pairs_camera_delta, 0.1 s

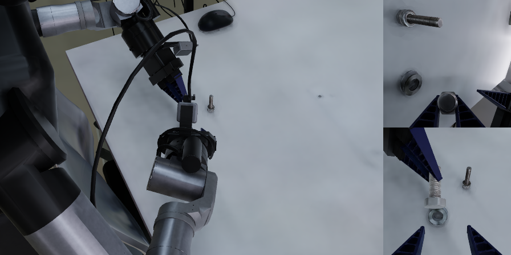R -2 6 1183, 3 -40 92, 100 3 -2, 49. L -15 -62 1251, 58 81 10, 46 -22 -86, 19. Camera 1038, 0 -61 -79

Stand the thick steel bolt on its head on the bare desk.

R: position x=+11 y=-10 z=+12 rotation rx=-1.0 ry=+0.6 rz=+0.8 grip=+1 | L: position x=+0 y=-15 z=+13 rotation rx=+9.5 ry=+1.8 rz=-0.1 grip=-19
